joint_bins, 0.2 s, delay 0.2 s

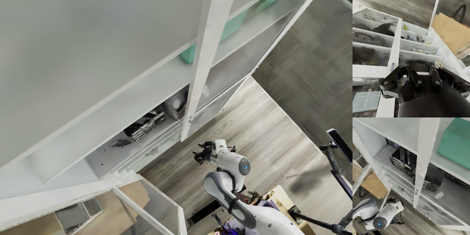R joints 3 1 1 -133 41 160 -51, 621 43 23, 48 25 -84, -33 94 9, 49. Camera 608 194 1124, 21 -13 -97, -54 -84 0

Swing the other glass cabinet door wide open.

127 137 128 135 130 136 129 144
